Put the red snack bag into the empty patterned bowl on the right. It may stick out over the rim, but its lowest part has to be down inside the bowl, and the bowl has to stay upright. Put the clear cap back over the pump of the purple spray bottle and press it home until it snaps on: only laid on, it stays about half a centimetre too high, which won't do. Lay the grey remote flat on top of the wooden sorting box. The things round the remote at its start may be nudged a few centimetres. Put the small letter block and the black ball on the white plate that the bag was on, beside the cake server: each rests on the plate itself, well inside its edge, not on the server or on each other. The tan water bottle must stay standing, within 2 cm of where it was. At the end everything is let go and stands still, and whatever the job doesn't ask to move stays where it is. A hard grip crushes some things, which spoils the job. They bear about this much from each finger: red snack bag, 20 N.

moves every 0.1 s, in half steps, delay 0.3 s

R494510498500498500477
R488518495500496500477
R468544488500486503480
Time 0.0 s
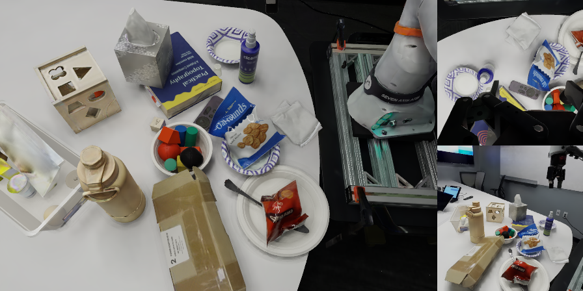C563 R525608385517598490485493401089e630521371

R450568481500476506490
R429600473499458507500
R417622468499444510500
R407636464499430510500
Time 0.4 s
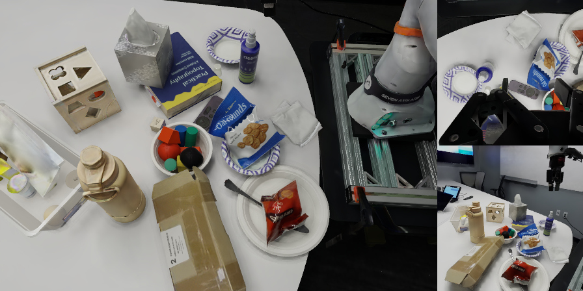C563 R522612384516598491490493401066e626520371

R403644466501422511500
R400644466501416511500
R397644469502412513500
R397642472502414513500
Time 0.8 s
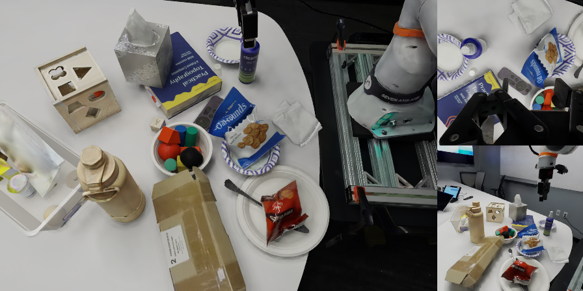C563 R510631378511599495521493402066e612517373

R395642472502416513500
R395636475501426511500
R396634473502434510500
R415620479500452506500
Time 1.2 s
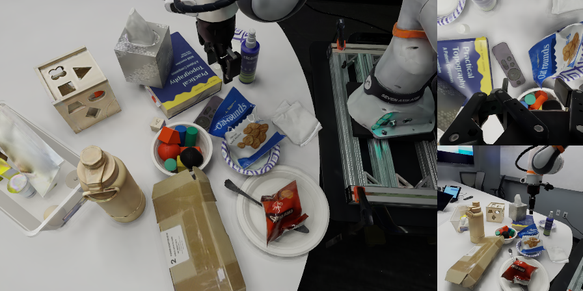C563 R497652372505600499560496420066e590518372

R435610481499466504500
R455584488497482503500
R470560492497490503500
R477532496497494503500
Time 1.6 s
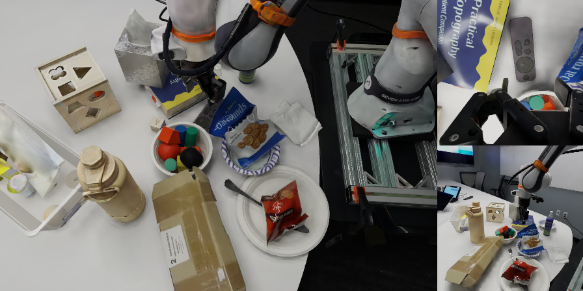C563 R486671369501600501580499439066e570523370

R480510496
R483500496
R485496495
R487496497
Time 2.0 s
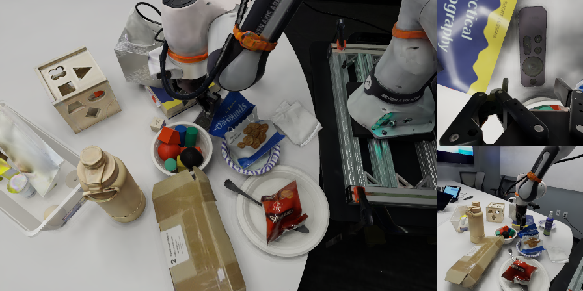C563 R484679369501600501582499442066e561527369

R488496495
R490498496
R493498499
hold
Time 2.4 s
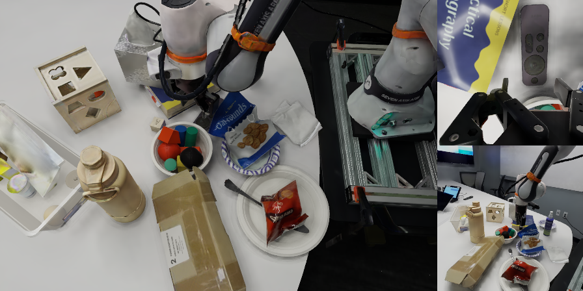C563 R483679368501600500582500443066e561528369

hold
hold
hold
hold
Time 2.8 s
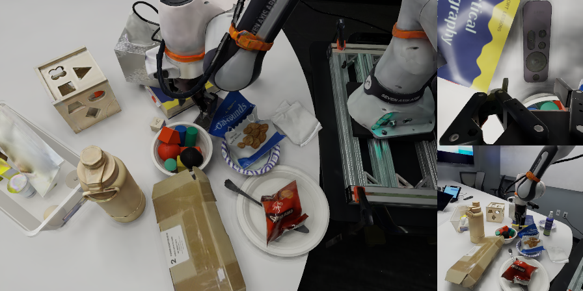C563 R482678368500600500582500443066e561528369

hold
R500510500
R500520500
R499534502
R499546502
R497552500
R497556500
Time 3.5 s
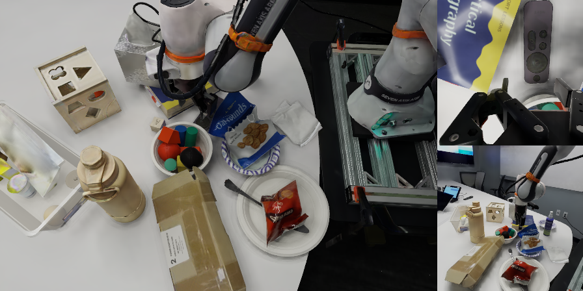C563 R482680368500600500582500443066e559529369

R498548499
R503540497
R507530495
R509522492
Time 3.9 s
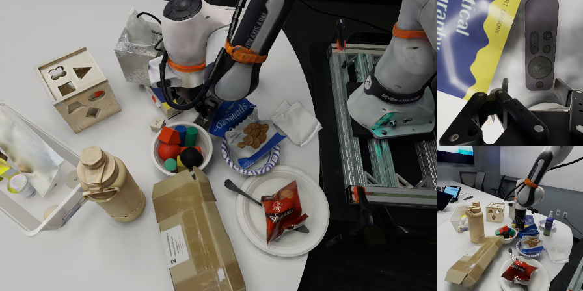C563 R482688368500600500582500443066e554532369

R512516492
R516512490
R514506493
R514502496
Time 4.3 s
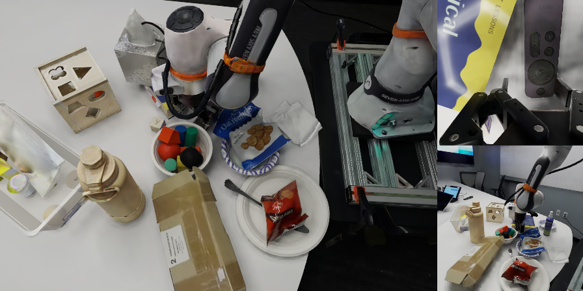C563 R483692367500600500582500443066e551535368

R513498498
R513498498
R511498499
R511498499
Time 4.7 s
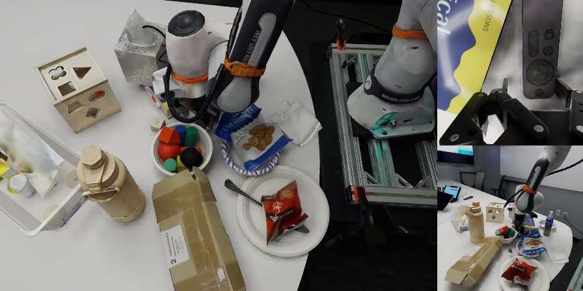C563 R484693366500600500583500444066e550535368

R511496499
R510496498
R507494498
R504492498
R501492498
R500492497
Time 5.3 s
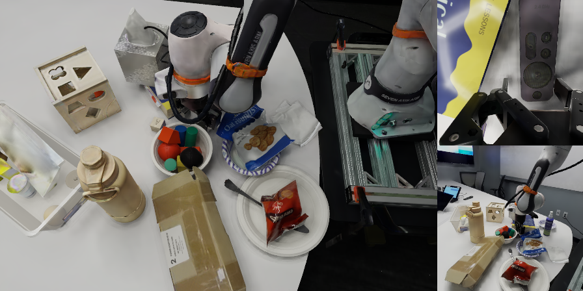C563 R485694367500600500583500444066e550535368

R501494498
hold
hold
hold
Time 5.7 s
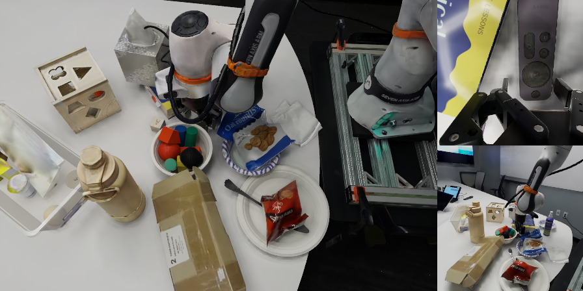C563 R485693366500600500583500444066e551535368

hold
hold
R500506503
R500510503
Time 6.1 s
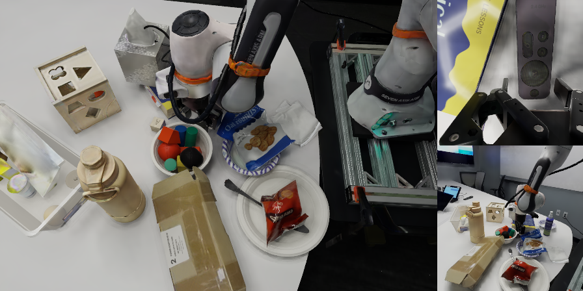C563 R485693366500600500582500443066e551535368

R499514502
R499516502
R497516503
R497516503
R496516502
R496518502
R496518502
R495516503
R492512501500500500460
R490508502500500500460
R489504501500500500460
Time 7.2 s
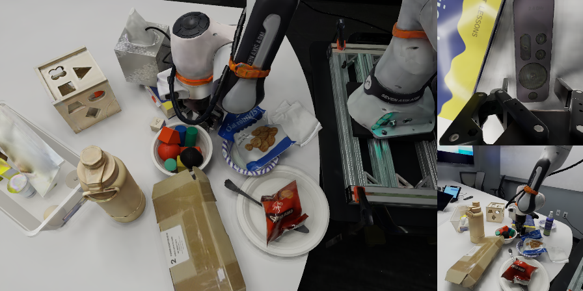C563 R486694366501600500582499443066e550535368

R489500501500500503460
R496504499500500500460
R496502499500500500460
R496502499500500500460
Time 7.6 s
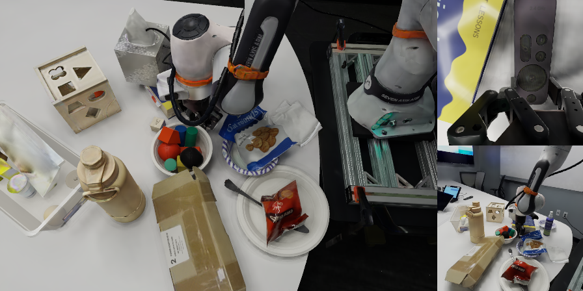C563 R486695366500600500582500443047e550536368

R496502499
hold
hold
hold
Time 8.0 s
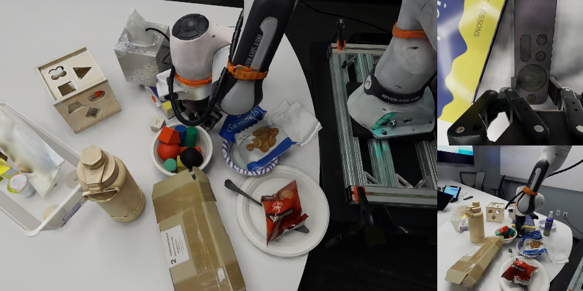C563 R485695366500600500582500443047e549536368

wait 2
R504492501
R506482502
R510468504
R515452507
R518438510
R524426512
R532412515500496497490
R538404517500492497490
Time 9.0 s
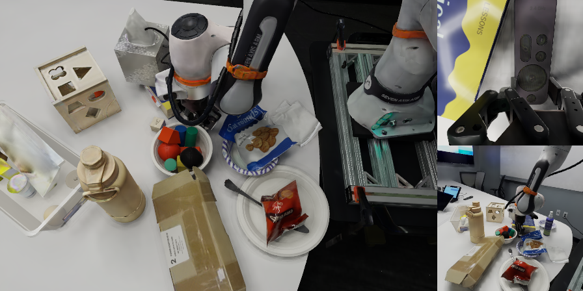C563 R484694367500600500582500443047e551535368

R541376520501484498490
R541352523501474498490
R525332517501464498490
R512320510500456500490
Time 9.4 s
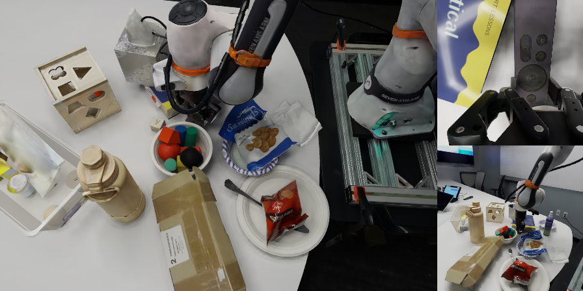C563 R485684367500600499582500443047e558530369

R481330494502450501490
R455344479502446501490
R419372462503440500490
R394398448504436498490
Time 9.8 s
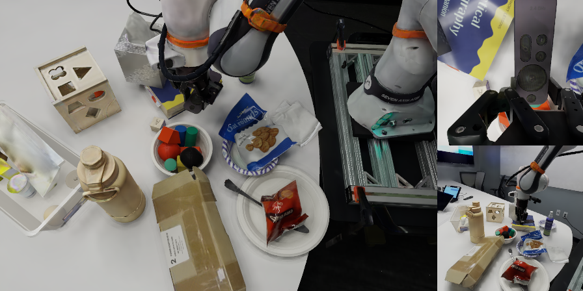C563 R483662367500600498591499458047e571522370

R370422451504434498490
R352438457505432497490
R337456483504432495490
R327464504505432494490
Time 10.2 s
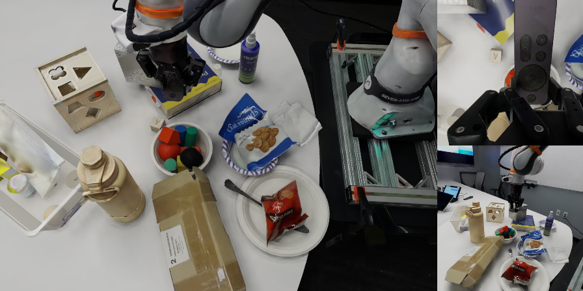C563 R470644358498600498599502484047e573522369

R324476538504436495490
R323484564505438497490
R329492587505442497490
R334496600503446497490
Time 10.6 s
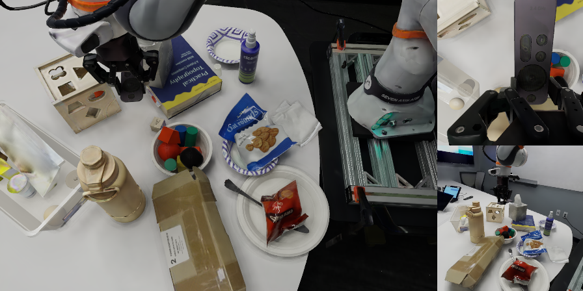C563 R447638355499600498599502516047e559529368

R354500593503454497490
R367504583501462498490
R399516561501472498490
R428528543501478498490
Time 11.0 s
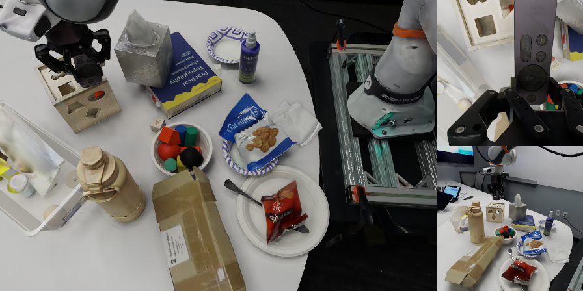C563 R424639367500600499592501540047e542544371

R456530526501486498490
R474526517501490498490
R488506514501492498490
R493488515503492500490
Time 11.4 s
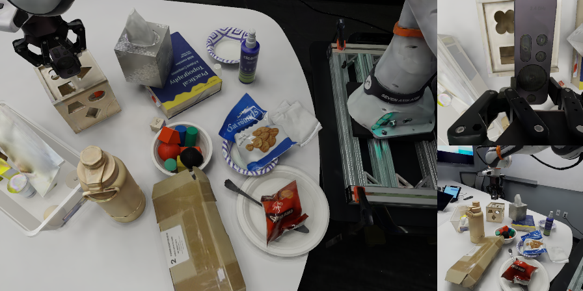C563 R412645373500600499588501548047e532558373

R497476516503492500490
R500474516503492500490
R503476515501492498490
R503478515501492498490
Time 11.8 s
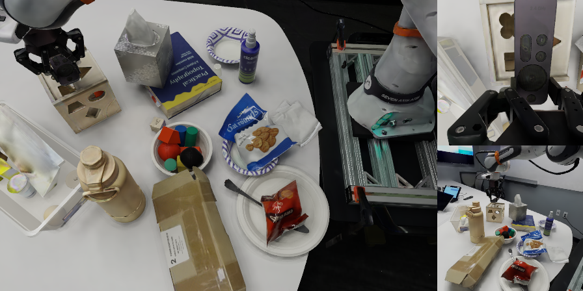C563 R410649373500600499587500549047e529562374

R504482514
R502488510
R503494505
R503496500
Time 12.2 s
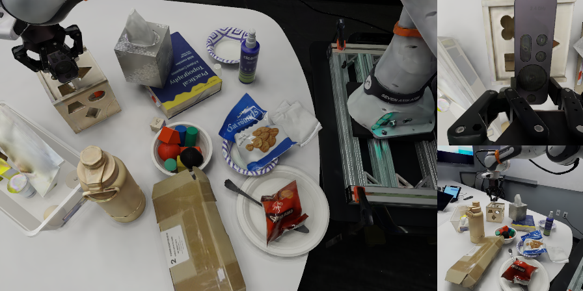C563 R410647374500600500586500551047e529563374

R503498497
R503498497
hold
hold
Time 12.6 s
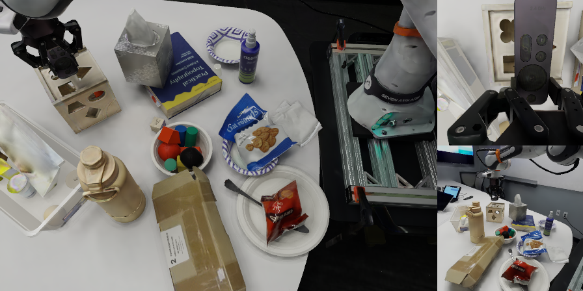C563 R410646375501600499585500552047e529563375

hold
R502508501
R500518503
R499534504
R499552504500498500490
R496564505
R493570505
R490560505
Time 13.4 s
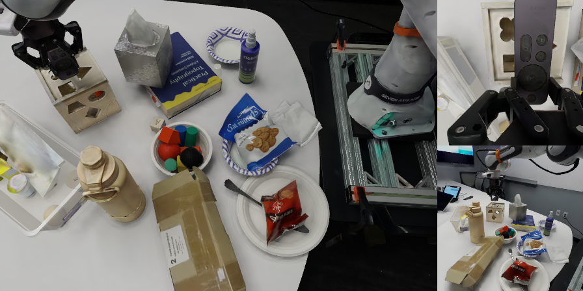C563 R411648375502600499585499552047e529563375

R489548504
R489536504
R489528504
R489520504
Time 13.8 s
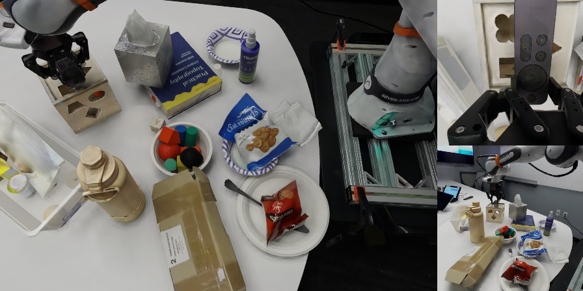C563 R412656375503600499585498553047e528565375

R489518504
R489516504
R490516502
R490516502500500506520
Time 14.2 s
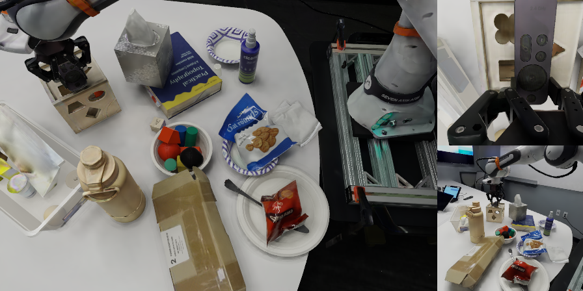C563 R411657375503600499585498553047e527566375

R490516502500500506520
R493514502502500504520
R496510502500500503513
R499504502
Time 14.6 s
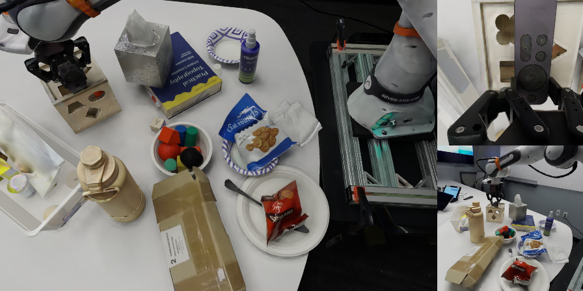C563 R411658375501600500585499553053e527566375

hold
hold
hold
hold
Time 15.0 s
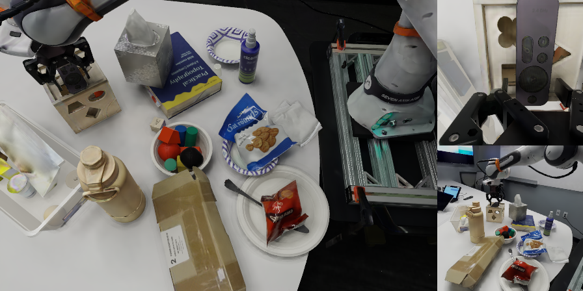C563 R410660376500600500585500553067e528566375

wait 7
R500486500
R500476500
R506454500500504500500
R514436499500506497500
R546424495500516497500
R579420494500524494500
R623432490500538494478
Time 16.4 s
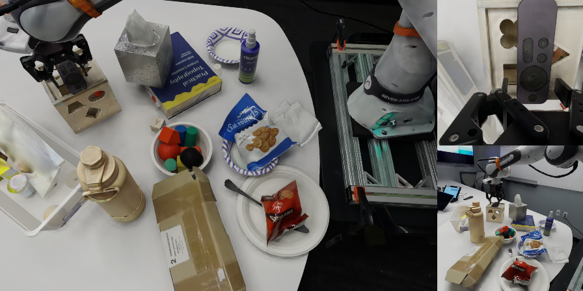C563 R409655376498600500585502553067e529563375

R654444488498546496478
R682462488498556496480
R702474490497564497491
R716490502497572497500
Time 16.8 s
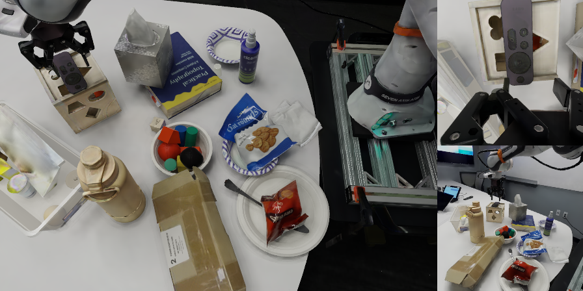C563 R418645375499600501591501543054e537551375

R722502512497576497500
R717516534498580499500
R704518552499582502500
R681522575497582503500
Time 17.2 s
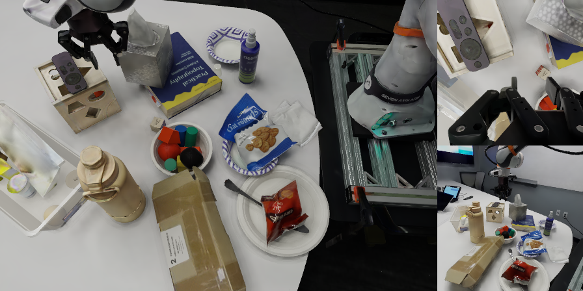C563 R444642375501600501599499513044e555532374

R662526590497582503500
R642534605496578505500
R626540614498576506500
R610552614498570506500
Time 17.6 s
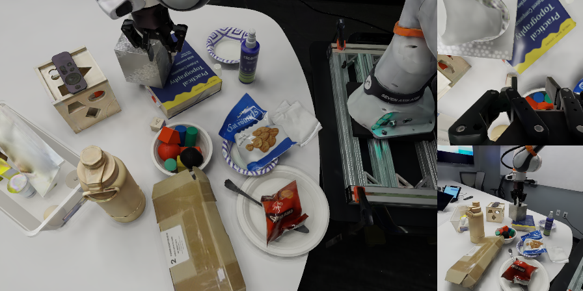C563 R471647386502600501597498476044e572522375

R599562609499564504500
R573572584499552504500
R550580562499544504500
R519586533497530503500
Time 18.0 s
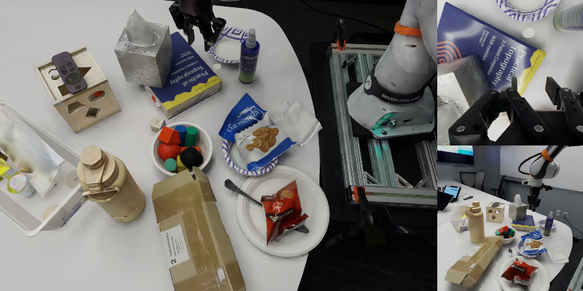C563 R491656405502600501584499445044e580520378

R498592514499520502500
R485580508499514502500
R479568506499510502500
R478542504499508502500
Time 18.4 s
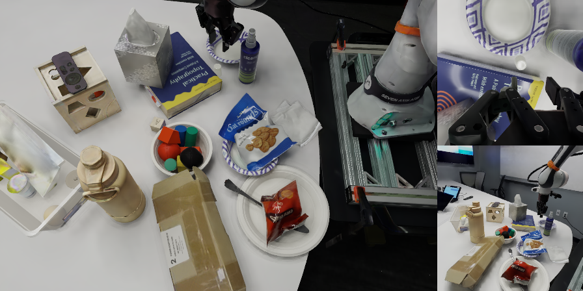C563 R500668412501600500575500433044e577521380

R475520505
R474506506
R472498508
R472498508
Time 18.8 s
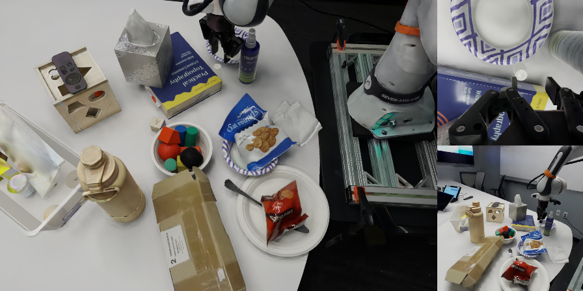C563 R501676412501600500573499431044e570523381

R474498506
R476500506
R486504504
R493506502
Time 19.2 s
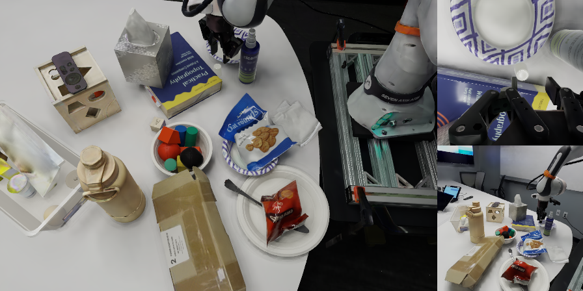C563 R499676412500600500572500430044e569524382

R500504500
hold
R503498500
R503496500
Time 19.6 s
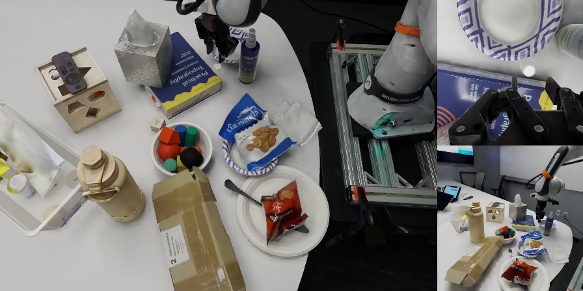C563 R497676413500600500571500430044e568525382

R503496500
R504496498
R504496498
R503496497
R503496497
R501496498
R501496498
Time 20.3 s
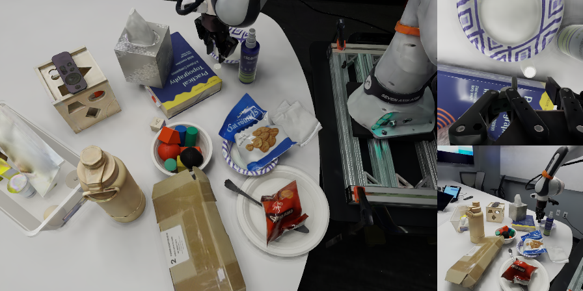C563 R497677413500600500571500430044e567525382

R501496498
R503504500
R502514501
R503526500
R502538501
R503550503
R499556504
R495560506
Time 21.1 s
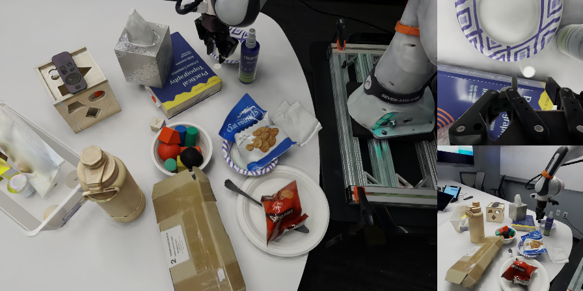C563 R498677412501600499571499430044e566525382

R493560508
R489556509
R489554509
R488548511
